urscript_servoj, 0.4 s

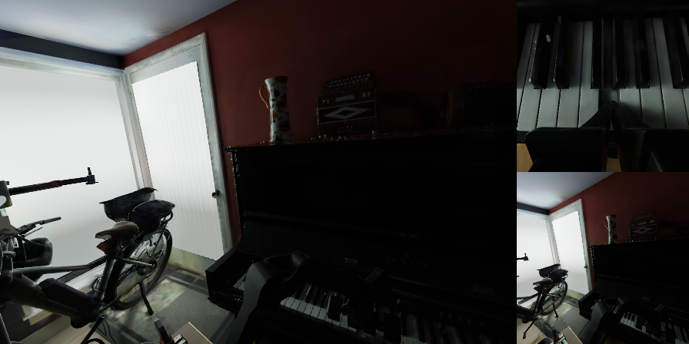R joints -26 123 83 -28 -17 -32, 454 -165 7, 46 10 -88, 17 -98 -2, 0. Camera -120 -323 630, 73 66 -20, 65 -75 -10
servoj([-0.4516, 2.1473, 1.4573, -0.4804, -0.2979, -0.5593])
rq_move(255)

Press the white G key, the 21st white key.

servoj([-0.4609, 2.1319, 1.5162, -0.5591, -0.2946, -0.5703])
